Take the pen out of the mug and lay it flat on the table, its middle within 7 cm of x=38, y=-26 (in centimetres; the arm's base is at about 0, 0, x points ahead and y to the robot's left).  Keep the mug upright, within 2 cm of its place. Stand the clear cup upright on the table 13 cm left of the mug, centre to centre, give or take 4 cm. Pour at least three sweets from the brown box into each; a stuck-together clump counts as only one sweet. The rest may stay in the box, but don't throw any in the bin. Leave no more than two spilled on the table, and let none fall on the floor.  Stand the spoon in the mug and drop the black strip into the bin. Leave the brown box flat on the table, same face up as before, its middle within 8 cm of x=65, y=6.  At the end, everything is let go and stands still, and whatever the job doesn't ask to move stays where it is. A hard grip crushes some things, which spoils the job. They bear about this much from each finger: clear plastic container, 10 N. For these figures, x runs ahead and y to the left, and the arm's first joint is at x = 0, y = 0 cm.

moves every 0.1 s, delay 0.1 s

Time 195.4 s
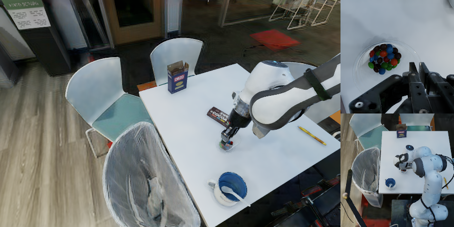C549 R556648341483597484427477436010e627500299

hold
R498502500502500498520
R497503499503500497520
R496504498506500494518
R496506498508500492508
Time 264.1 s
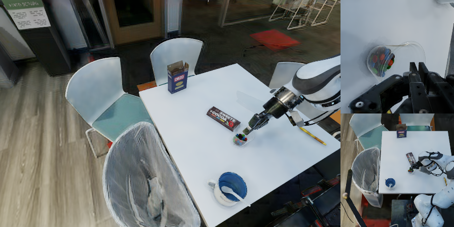C549 R579644351440575471433434467008e677512312

R493501505498500502500
R495501505
R496502504
R498502503
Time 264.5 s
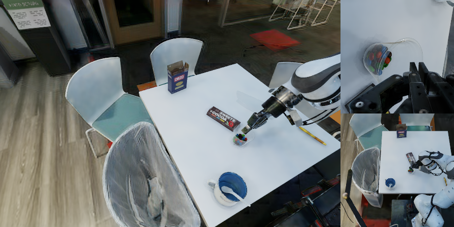C549 R578643352439573470434432467008e677513313

R499503501
R501502500
R502502499
R502502499
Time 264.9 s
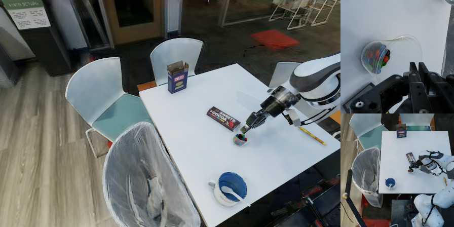C549 R577644353438573470435431468008e677515314

R503501500
R503500500
R502500500
R502499500
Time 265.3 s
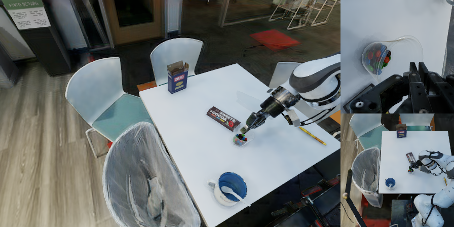C549 R577644353438573470435431468008e677515314

R502499500
R501496499501500497513
R500492499503500494513
R498485497506500488511
R496479495509500481500
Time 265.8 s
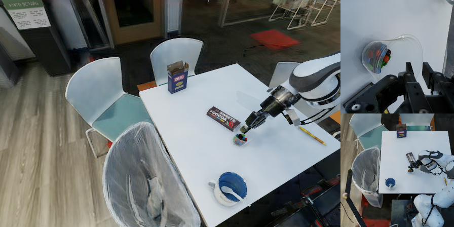C549 R577643353439574470434432467021e675513313

R495483493512501475500
R497488490514501471500
R499495490515501470500
R502498490516501470500
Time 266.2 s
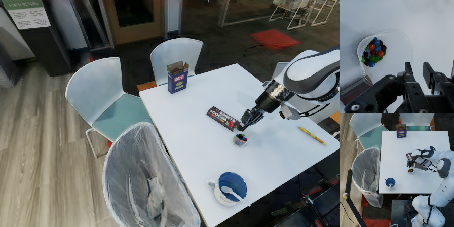C549 R572639352456586476422450462022e660502308

R503501492516501471500
R504502492516501472500
R502503492515501473500
R501505491514502474500
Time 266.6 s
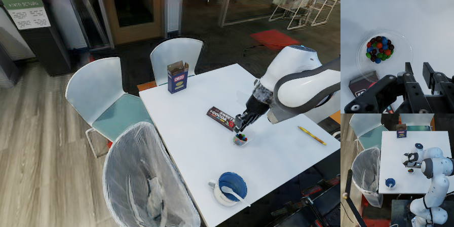C549 R570639351487599493412485455022e638494296

R501506491512502476500
R502508492511502477500
R504510495509501480500
R506513497507501483500
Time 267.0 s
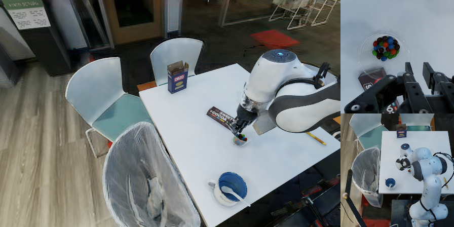C549 R568638348509599506411510455022e627492289

R509522499504501488500
R511531501502501492500
R512539502500501495500
R512543502499500496500
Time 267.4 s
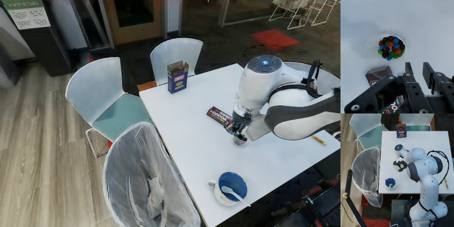C549 R569640348517598510412520457022e622494288

R510543501
R507542501
R505538499
R503534499
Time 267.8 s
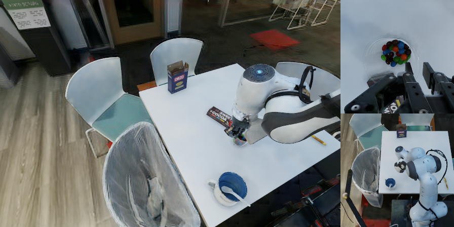C549 R571646349519598510412522457022e620497291

R502528498
R501523497
R501519496
R502518496
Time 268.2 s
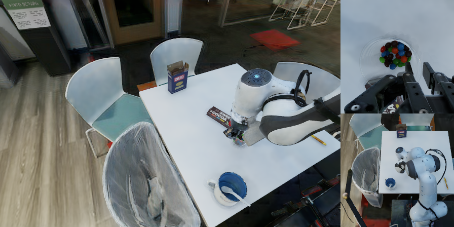C549 R571650350520598510412522457022e618499292

R502516496
R502512497
R501506500
hold
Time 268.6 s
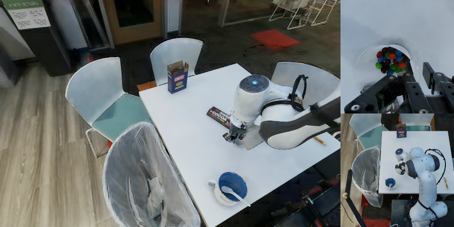C549 R572654348520598509413522456022e617501294

R500498502
R501497501
R501498500
R501498499
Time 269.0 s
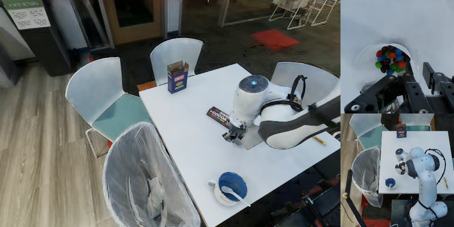C549 R572655349520598509413522457022e617502295

R500498498
R500498498
R500498498
R500498498
R501498498
R501498499
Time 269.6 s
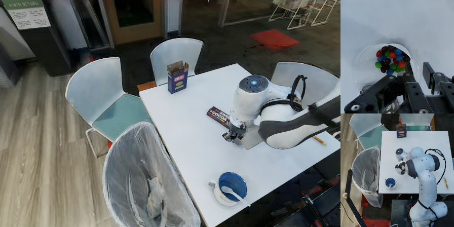C549 R572655349519598509412522457022e617502295

R502498499
R502498499
R502498499
R501498498
R502499498
R502499498
R502500498
R502500499
hold
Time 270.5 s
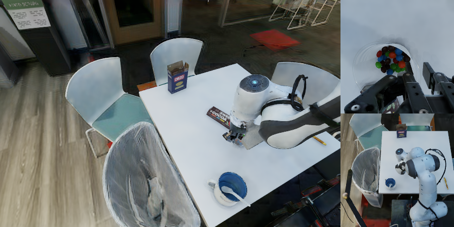C549 R572654349519598509412522457022e617501294

hold
hold
hold
R499501500500500500485
R498501500500500500485
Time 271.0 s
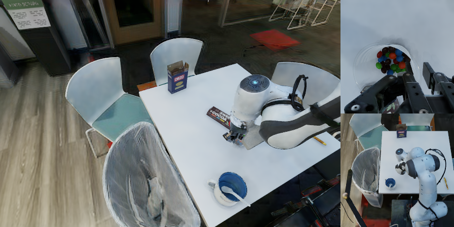C549 R572654349519598509413522457020e617501294

R498501500500500500488
R498501500
R498501500499500502500
R498501500498500504500
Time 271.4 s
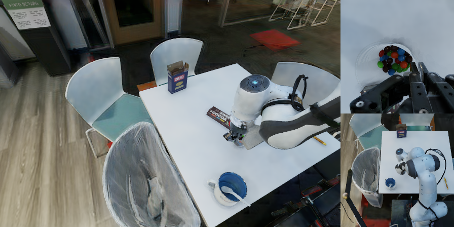C549 R572654349519598509413522457007e618501295

R498501500497501505500
R499501500497501507500
R499500499496501508500
R500499498496501508500
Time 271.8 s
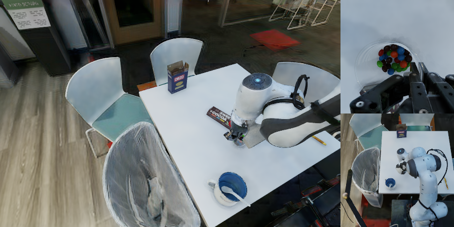C549 R572654349515599507412517456007e620501296

R500497498496501508500
R500496499496501508500
R500495499497501508500
R500495499497501508500
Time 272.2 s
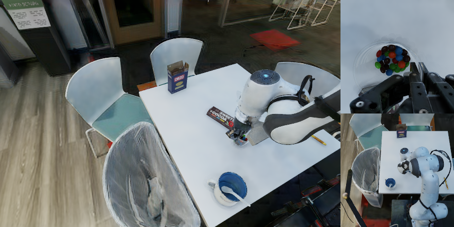C549 R573654350509600504411510455007e624500298

R500495498497501508500
R500495498496501508500
R501495499496501508500
R501495500496501508500
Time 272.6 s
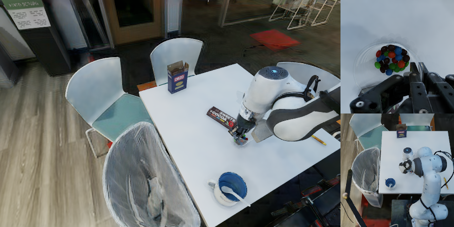C549 R573653350504600501411504455007e627500299

R501495500497501508500
R501495500497501508500
R500495500497501508500
R500495500497502508500
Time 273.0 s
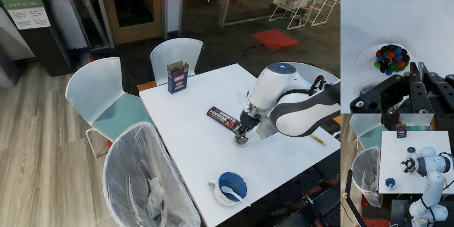C549 R574651350497600497411497455007e632499301

R500496500498502506500
R499497499499502504500
R498498499499501503500
R496499498
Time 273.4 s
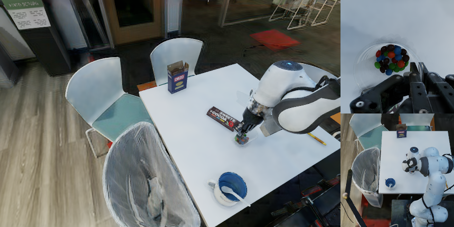C549 R575650350493600495411492455007e635499302

R496499499
R497499499
R498500500
hold
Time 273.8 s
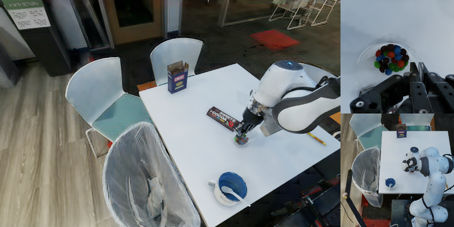C549 R574650350492600495411490455007e636499302

hold
hold
hold
hold
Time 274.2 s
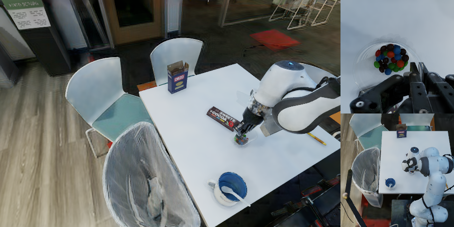C549 R574650350491599495411490456007e636499302

R501499501500500502500
R502498501499500504500
R503497501498500505500
R505497502497500506500
R504497502497500506500
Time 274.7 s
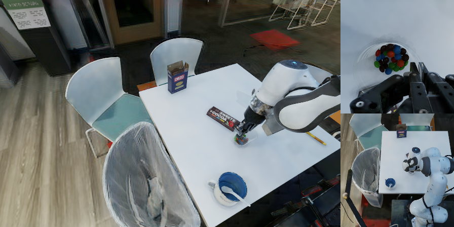C549 R575649350488599494411486456007e638498302

R503498502496500507500
R502499502496500507500
R501500502496500507500
R501501502496500507500
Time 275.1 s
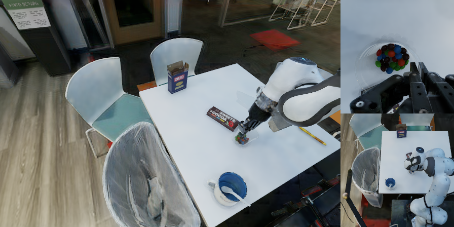C549 R577647351481598491412479457007e644498303

R500502501496500507500
R500503501496500507500
R499503502495500507500
R498504501496500506500
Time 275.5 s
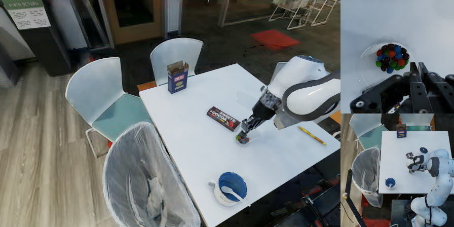C549 R578646351475596488414472457007e650499305

R497504501497500504500
R496505500498500502500
R495504499
R494504500
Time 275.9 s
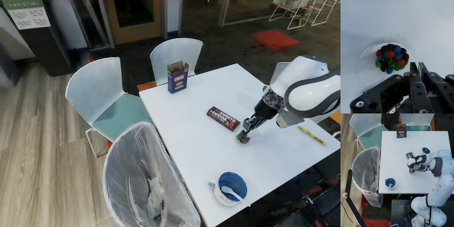C549 R579646352472595487415469458007e653500306

R495504500
R496504501
R496503502
R497503503
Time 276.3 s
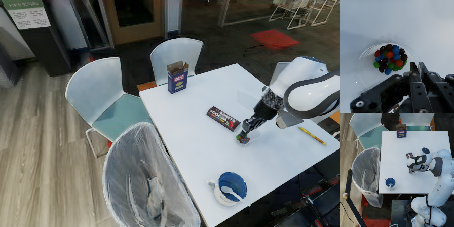C549 R578647351472595486415469458007e653500306

R498502503
R499502502
hold
hold
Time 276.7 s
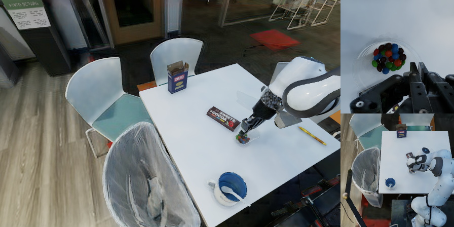C549 R577647352471595486415468458008e654501307

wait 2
R502500500498500501500
R503499500498500503500
R504498501497500504500
R506498501497499505500
R506498501497499506500
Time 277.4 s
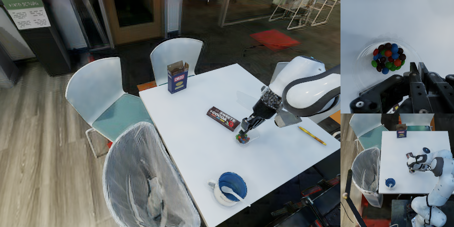C549 R578647352469594485415466459008e655502308

R506498501497499507500
R506498501497499507500
R505498500497499507500
R505498500497499507500
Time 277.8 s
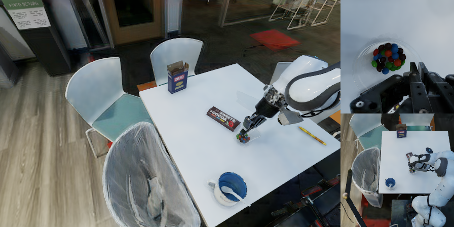C549 R579646353464591482418459460008e661503309

R505498500497499506500
R505498500497499506500
R505498500497499507500
R505498500497499507500
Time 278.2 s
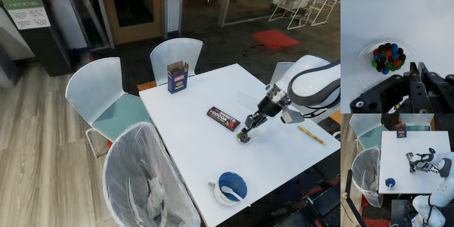C549 R580646353460589480420455461008e665505310

R505498500497499507500
R505499500497499507500
R505499500497499507500
R504499500498500505500
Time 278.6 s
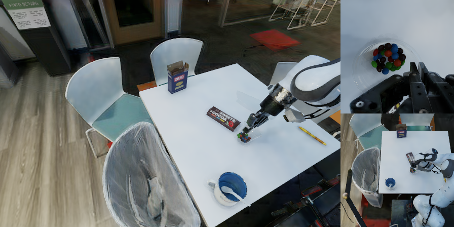C549 R581645354455586477422449463008e670507311

R503500499499500503500
R502500498
R501500498
R501500498
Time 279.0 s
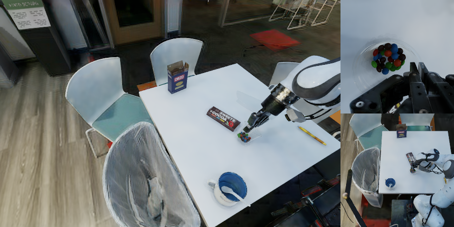C549 R582645354452584476424446464008e673509311

R501500498
R501500498
R501500498
R503499499499499503500
R504498499499499505500
R505497500498499507500
R506496500497499508500
R506496501497499508500
R506497501497499508500
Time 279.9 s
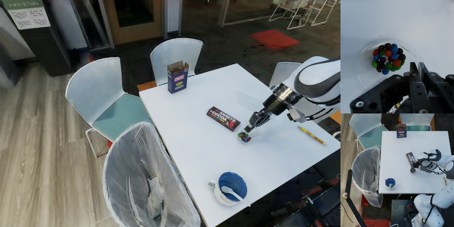C549 R583644355448582474426442465008e677511312

R505497501497499508500
R505497501497499508500
R504497501497499508500
R504497501497500508500
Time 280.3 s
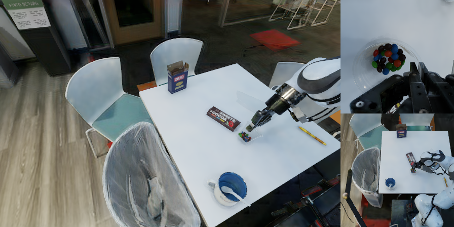C549 R585644355442576471431435467008e683515312

R504497501498500508500
R504498501498500508500
R504498501498499508500
R504498501497499508500
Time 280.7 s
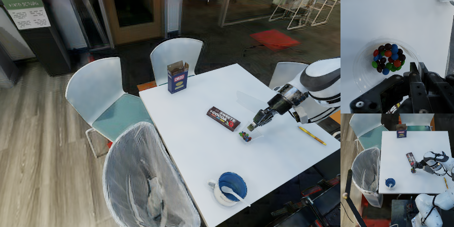C549 R586644356438572469435430470008e687518312

R504498501497499507500
R504498501497499507500
R504498501498500507500
R504498501498500508500
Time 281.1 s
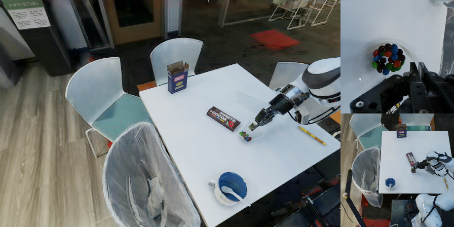C549 R587644357433566466440425472008e691523312

R505498502498500508500
R505499502498499508500
R503499501499499506500
R501498501500500504500
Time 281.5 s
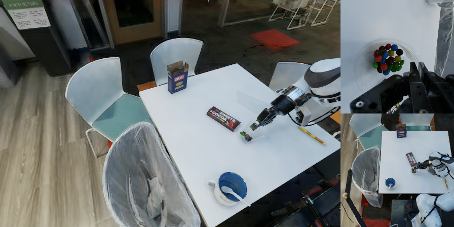C549 R589644357429560464445420475008e695526312

hold
R499498500
hold
hold
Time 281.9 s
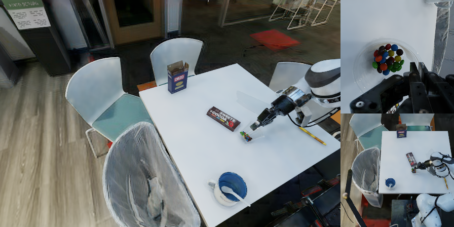C549 R589644357427559464447419475008e696528312

hold
hold
hold
hold
